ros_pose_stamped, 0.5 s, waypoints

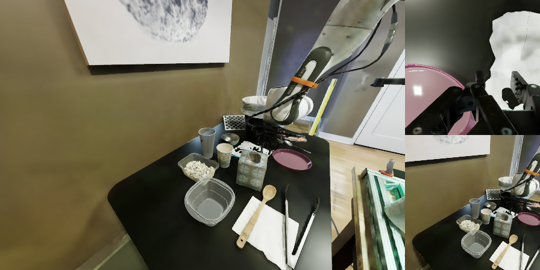R 460 -142 63, -1 0 -100, 100 -1 -1, 35. Camera 283 536 499, 63 -63 -46, -72 -69 -3
pose: {position: {x: 0.4602, y: -0.1415, z: 0.0631}, orientation: {x: -0.709, y: -0.705, z: 0.005, w: 0.004}}
gripper: {position: 0.0353}

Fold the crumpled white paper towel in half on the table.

pose: {position: {x: 0.4650, y: -0.1416, z: 0.0175}, orientation: {x: -0.715, y: -0.699, z: 0.003, w: 0.002}}
gripper: {position: 0.0359}
